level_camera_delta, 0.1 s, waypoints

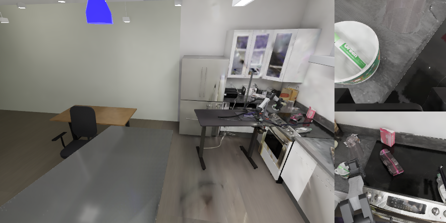R 1994 1175 2616, 61 72 33, 51 -4 -86, 41. Camera 1230, 0 42 91, 100 0 0

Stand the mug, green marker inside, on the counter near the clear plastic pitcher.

R514456520511499489505
